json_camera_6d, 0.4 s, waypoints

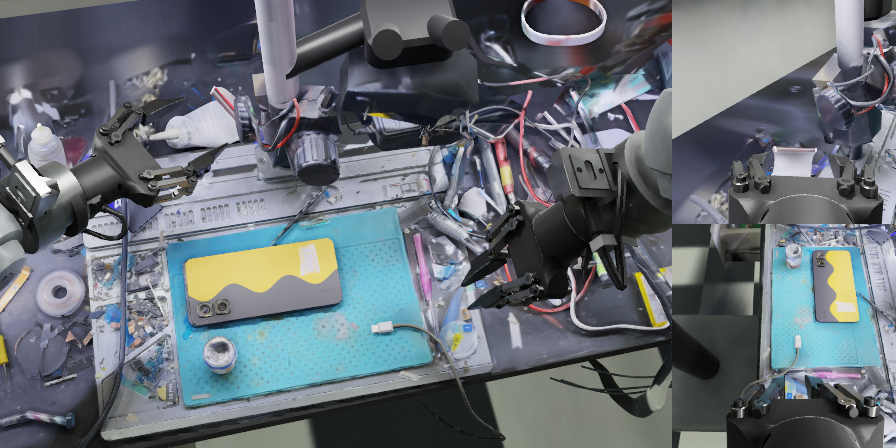R 132 67 902, -45 43 78, -19 -90 39, 25. L -146 -107 1011, 65 -47 59, 66 73 -15, 69. Camera 955, 0 -40 -92
{"right": {"position": [0.132, 0.067, 0.902], "rotation": [-0.873, -0.031, -0.486, -0.187, -0.900, 0.393], "gripper": 0.025}, "left": {"position": [-0.146, -0.107, 1.011], "rotation": [0.364, -0.492, -0.791, 0.664, 0.732, -0.149], "gripper": 0.069}}

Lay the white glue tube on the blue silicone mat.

{"right": {"position": [0.132, 0.067, 0.902], "rotation": [-0.873, -0.031, -0.487, -0.188, -0.900, 0.394], "gripper": 0.025}, "left": {"position": [-0.146, -0.113, 1.014], "rotation": [0.352, -0.478, -0.805, 0.666, 0.732, -0.143], "gripper": 0.070}}
